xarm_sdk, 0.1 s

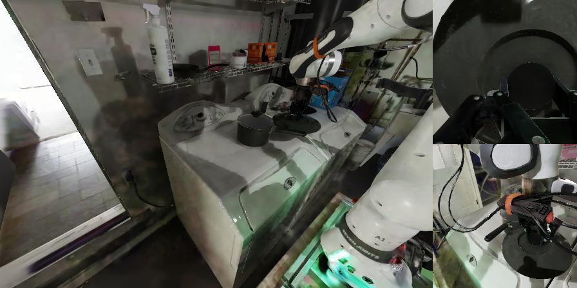R 442 -333 129, -2 -3 -100, -2 100 -3, 54. Camera 78 476 493, 65 -49 -58, -59 -81 1
arm.set_servo_cartesian([441.7, -333.3, 128.6, -178.5, -1.1, -179.0])
arm.set_gripper_position(515)

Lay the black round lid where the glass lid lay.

arm.set_servo_cartesian([450.2, -342.0, 93.4, -177.6, -0.1, -179.2])
arm.set_gripper_position(134)
